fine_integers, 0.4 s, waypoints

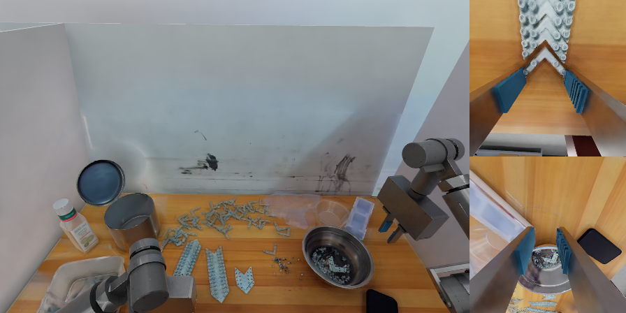R 444 -454 126, 1 0 -100, -99 -15 -1, 28. L 273 158 19, 0 1 -100, 0 -100 -1, 49. Base. Camera 53 0 691, 81 -1 -59, 0 -100 1
44427,-45387,12622,-23723,20476,-57,2766,27317,15827,1866,-31355,-41,76,4945,0,0,0

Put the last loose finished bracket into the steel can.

44428,-45383,12623,-23721,20460,-73,2830,27400,15596,4050,-31422,-27,35,706,-25,18,4
